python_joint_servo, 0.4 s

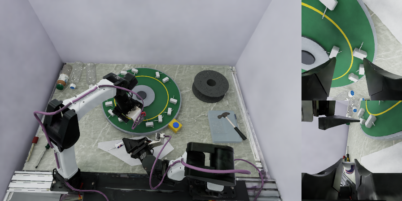R joints 80 102 25 69 48 75, 169 71 115, 85 53 -9, 12 -35 -93, 26. L joints -33 112 94 -71 15 97, 313 88 99, -12 -24 -96, -77 64 -6, 63. Camera -104 -44 867, 54 2 -84, 3 -100 0
right.servo_j([1.403, 1.783, 0.438, 1.204, 0.838, 1.314])
right.gripper.move(0.026)
left.servo_j([-0.578, 1.953, 1.635, -1.231, 0.269, 1.692])
left.gripper.move(0.063)

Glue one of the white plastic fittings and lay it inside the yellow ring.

right.gripper.move(0.020)
left.servo_j([-0.534, 1.968, 1.675, -1.189, 0.171, 1.315])
left.gripper.move(0.064)
